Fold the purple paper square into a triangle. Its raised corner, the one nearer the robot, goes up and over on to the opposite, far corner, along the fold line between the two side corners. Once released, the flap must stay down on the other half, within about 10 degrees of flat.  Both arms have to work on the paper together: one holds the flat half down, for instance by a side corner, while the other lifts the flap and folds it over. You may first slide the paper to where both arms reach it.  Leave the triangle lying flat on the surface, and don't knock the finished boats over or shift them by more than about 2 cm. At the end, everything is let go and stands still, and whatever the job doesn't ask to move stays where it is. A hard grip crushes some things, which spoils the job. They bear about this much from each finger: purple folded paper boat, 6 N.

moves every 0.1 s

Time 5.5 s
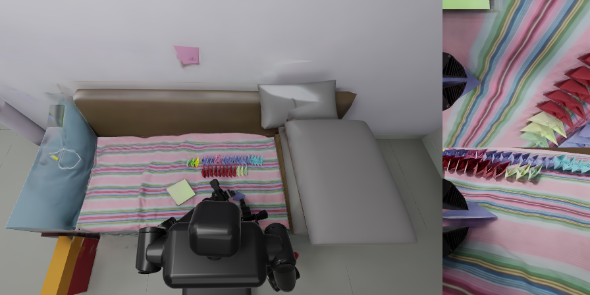C562 R543866339485560579520580443020e574771232 L529860349543584534573445541004e444777274

hold
hold
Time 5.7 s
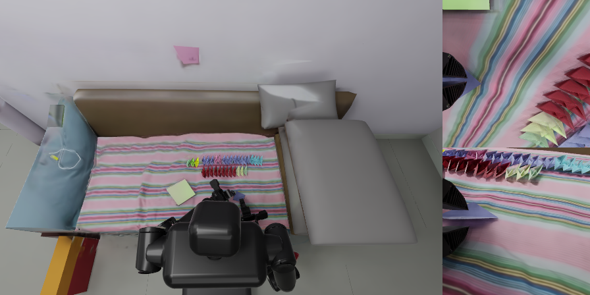C562 R543866339485560579520580443020e574771232 L529861349543584534573446541004e444777274

hold
L503505502
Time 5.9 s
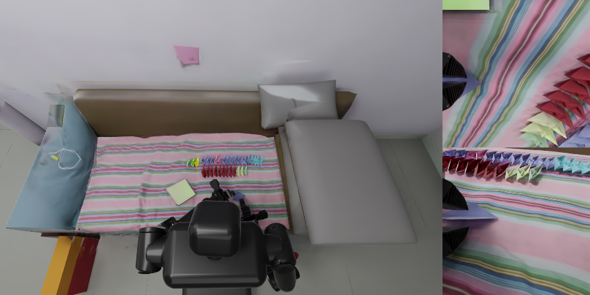C562 R542866339485560579520580443020e574771232 L529861350543584534573446541004e444777275

L507510504
L511514505
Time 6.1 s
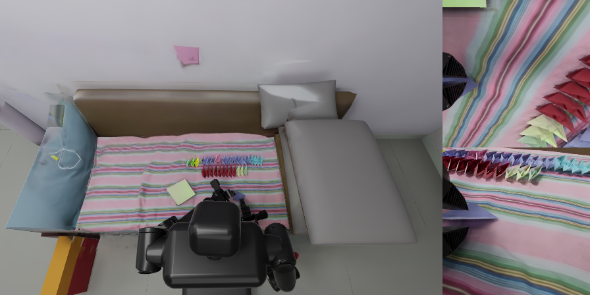C562 R543866339485560579520580443020e574771232 L530864350544584534573445541004e446776277

L512516506e515494519
L507516504e510494518
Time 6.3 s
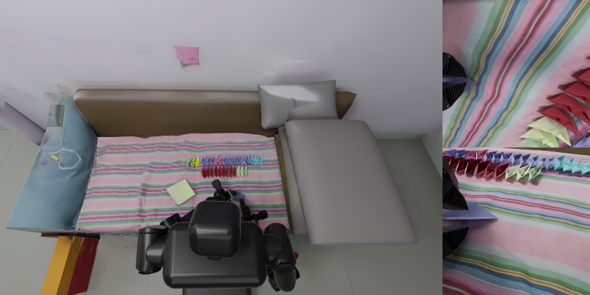C562 R543866339485560579520580443020e574771232 L532867351544583534573445542004e449775280

L503513502
L502509500
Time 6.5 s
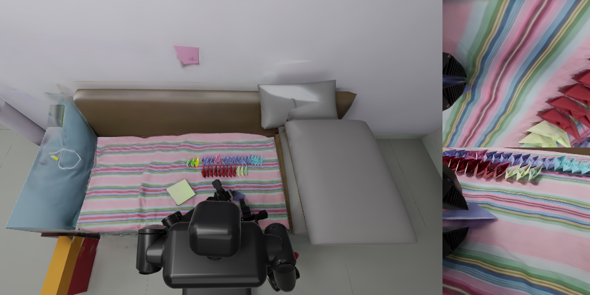C562 R543866339485560579520580443020e574771232 L532869352543584534573445541004e450774282

L502506499
L501504499
